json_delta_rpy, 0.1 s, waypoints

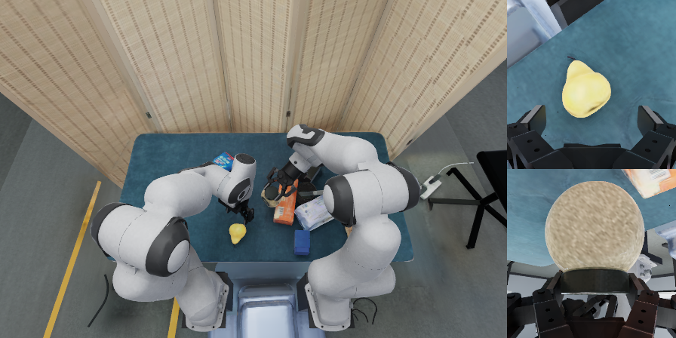R 361 -29 179, -52 66 -55, -77 -64 -4, 56. L 269 122 137, -31 15 -94, 59 80 -6, 85. Camera -122 25 1242, 49 2 -87, 0 -100 -2

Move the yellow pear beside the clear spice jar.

{"right": {"position": {"x": 2.0, "y": -9.9, "z": -0.4}, "rotation": {"roll": 0.7, "pitch": 3.1, "yaw": -1.6}, "grip": 0.45}, "left": {"position": {"x": -0.5, "y": -4.9, "z": -19.3}, "rotation": {"roll": -0.6, "pitch": 0.8, "yaw": -0.9}}}
